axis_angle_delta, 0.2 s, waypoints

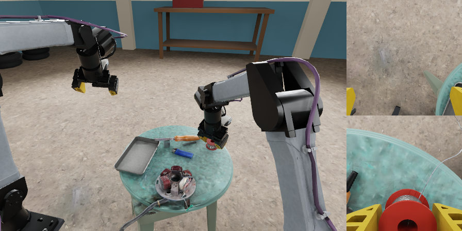R 417 -147 32, 25 -10 -96, -46 -89 -2, 45. L 401 291 216, 39 25 -89, 29 -95 -14, 92. Camera -172 -115 513, 83 18 -53, 21 -98 0

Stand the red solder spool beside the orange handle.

right position: 3.3 5.9 4.6; rotation: 0.01 -0.14 0.99 20.4; gripper: 3.5
left position: 0.0 0.0 0.0; rotation: -0.55 0.63 -0.55 0.1; gripper: 9.3
